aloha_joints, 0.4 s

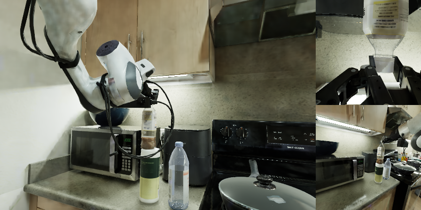R joints -14 -12 16 -143 -18 202 19, 635 76 422, 92 11 -37, -12 99 0, 31. Camera -35 -296 364, 89 44 6, 44 -90 2
[-0.251, -0.206, 0.277, -2.500, -0.310, 3.529, 0.330, 0.35]

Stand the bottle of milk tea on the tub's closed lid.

[-0.251, -0.200, 0.277, -2.494, -0.310, 3.529, 0.328, 0.07]
